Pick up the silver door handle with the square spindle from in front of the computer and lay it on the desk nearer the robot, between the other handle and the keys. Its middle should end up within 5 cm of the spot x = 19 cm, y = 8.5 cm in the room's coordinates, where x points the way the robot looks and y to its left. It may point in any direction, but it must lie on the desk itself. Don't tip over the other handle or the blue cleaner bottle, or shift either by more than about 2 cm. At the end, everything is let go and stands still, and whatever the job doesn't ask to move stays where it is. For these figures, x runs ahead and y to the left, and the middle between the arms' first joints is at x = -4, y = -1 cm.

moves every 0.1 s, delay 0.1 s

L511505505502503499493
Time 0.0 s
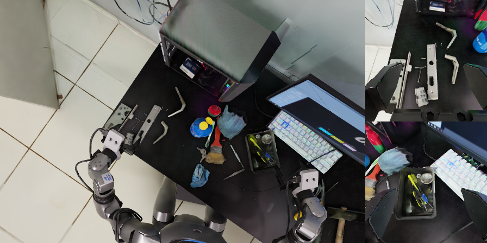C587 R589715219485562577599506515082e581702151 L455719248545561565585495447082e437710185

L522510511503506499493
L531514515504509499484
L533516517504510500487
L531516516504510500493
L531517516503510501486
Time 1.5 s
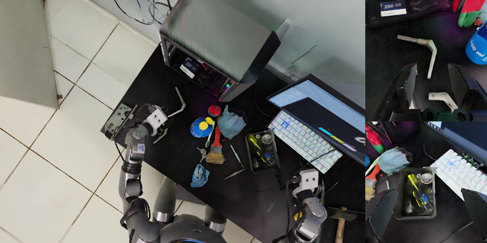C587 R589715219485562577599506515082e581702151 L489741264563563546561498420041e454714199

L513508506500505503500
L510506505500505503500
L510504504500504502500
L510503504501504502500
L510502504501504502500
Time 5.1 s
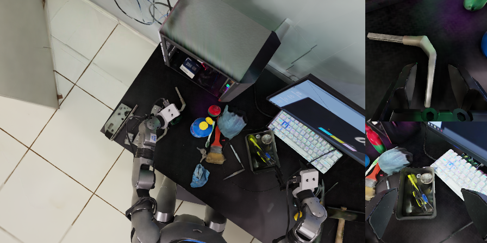C587 R589715219485562577599506515082e581702151 L497756268563568537552499415041e466710207

L500500500500501500460
L500501499500500500473
L500501499500500500492
L500500499500500500492
L499501500499500500492
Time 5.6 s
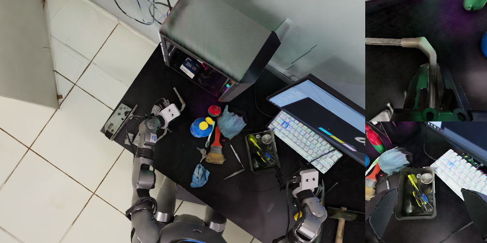C587 R589715219485562577599506515082e581702151 L497756268563568537551499414009e465710207

L498490499501499497492
L497480498503498495492
L496465487506497490492
L499450481509496486492
L501456471509495487492
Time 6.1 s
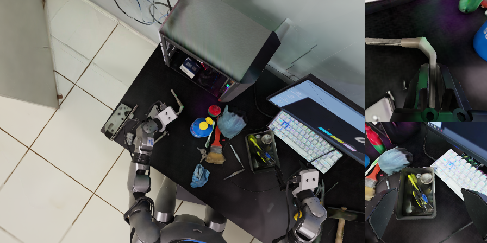C587 R589715219485562577599506515082e581702151 L495752264565565540554498416009e460715202

L503463468509495489492
L502471466508495491492
L502478477507497493492
L502484476505497495492
L501492471503496497492
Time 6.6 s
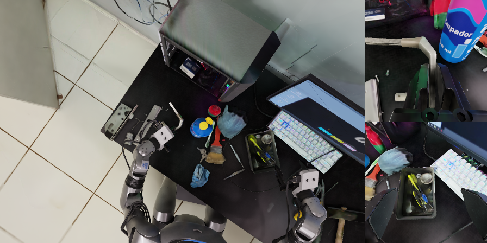C587 R589715219485562577599506515082e581702151 L496741251569553549558499419009e453723186

L502495461502495497492
L502493474503496498492
L502496475502497500492
L502502470500496503492
L503508461498496504492
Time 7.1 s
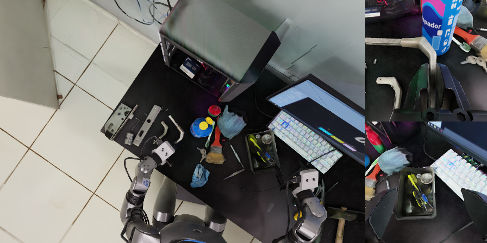C587 R589715219485562577599506515082e581702151 L497741237568551553563499422009e452726174

L503505472499497503492
L504508474498498504492
L504513473496497506492
L504517469495497506492
L503512476496498505492
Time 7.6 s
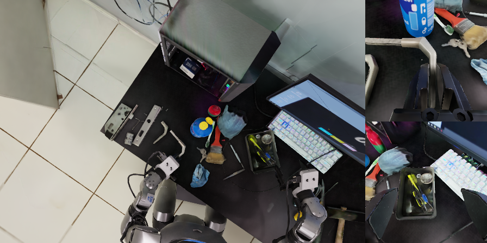C587 R589715219485562577599506515082e581702151 L499747223561559553566499425009e453727162

L503513482497499504492
L502513487497499504492
L502514488496499504492
L501513490497499503492
L500512490497499503492
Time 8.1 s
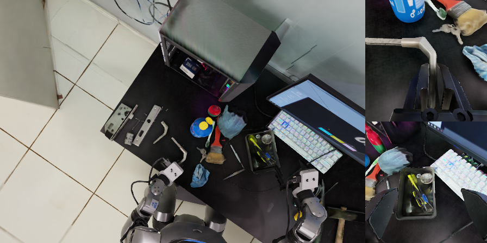C587 R589715219485562577599506515082e581702151 L500751218557564552567500426009e453726158

L500510492497499502492
L500509494
L500510495497500502492
L499510496498500502492
L500508496
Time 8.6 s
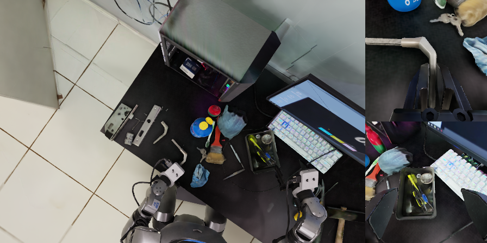C587 R589715219485562577599506515082e581702151 L500754216555567550568500426009e453726158

L499506496
L500503496
L499503495
L499503495
L499503495
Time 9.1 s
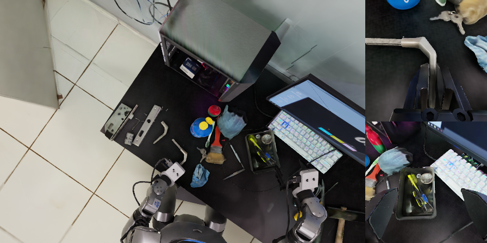C587 R589715219485562577599506515082e581702151 L500755216555567550567501426009e454726158

L499503496
L499503497
L499502497
L499502498
L499502498
L499502499
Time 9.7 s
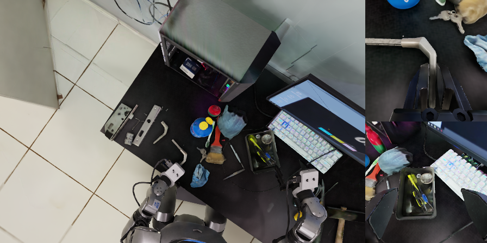C587 R589715219485562577599506515082e581702151 L500756216554567551568501426009e454726157

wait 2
L499501499499500501525
L500501499499500501525
L501499501500500500518
L502498501
L501498501
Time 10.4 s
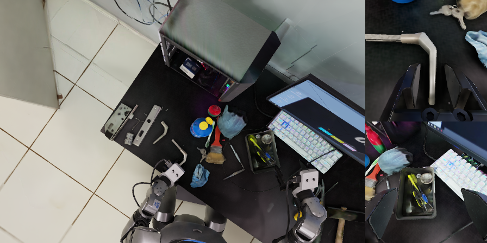C587 R589715219485562577599506515082e581702151 L499757216553569550568500427032e453726157

L501498501
L501498501
L501491502502500498510
L500484503503500497510
L496471508508500491523
L491464512512500488518
L488461516515500485532
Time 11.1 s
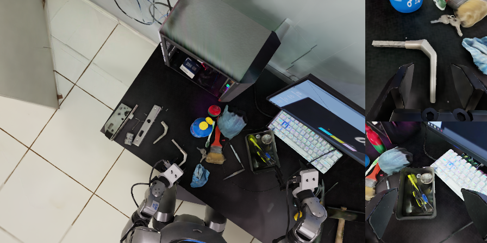C587 R589715219485562577599506515082e581702151 L498752216556564552568499427053e453726156

L487459519517500484524
L490472514512500489513
L495485509506499495500
L498494504
L499497502
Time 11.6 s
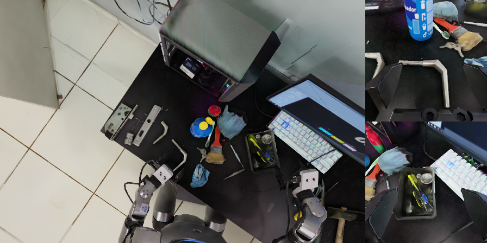C587 R589715219485562577599506515082e581702151 L495741221565547560568500427081e451724152

L499496502
L500496502
L500497501
L500498501
hold
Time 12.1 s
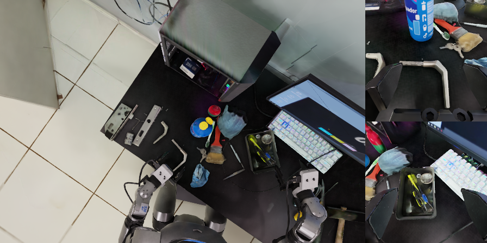C587 R589715219485562577599506515082e581702151 L495741221565546560568500427081e451724152

hold
hold
hold
hold
hold
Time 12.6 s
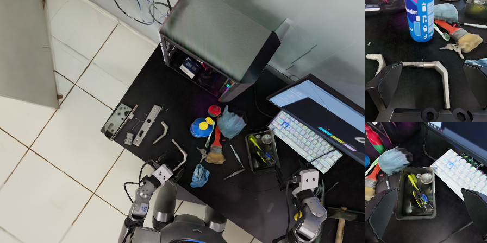C587 R589715219485562577599506515082e581702151 L495740221565546560568500427081e451724152

hold
hold
hold
hold
hold
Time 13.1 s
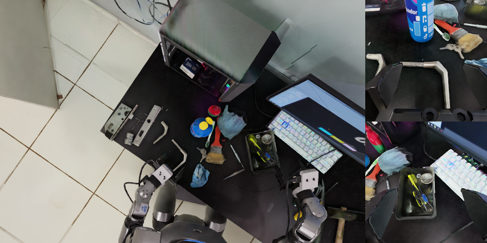C587 R589715219485562577599506515082e581702151 L495740221565546560568500427081e451724152

hold
hold
hold
hold
hold
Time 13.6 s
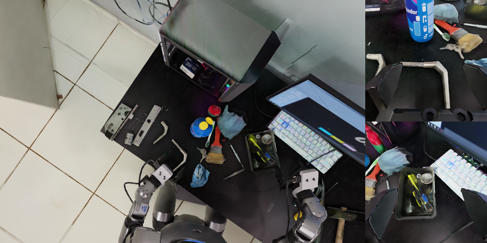C587 R589715219485562577599506515082e581702151 L495740221565546560568500427081e451724152

done
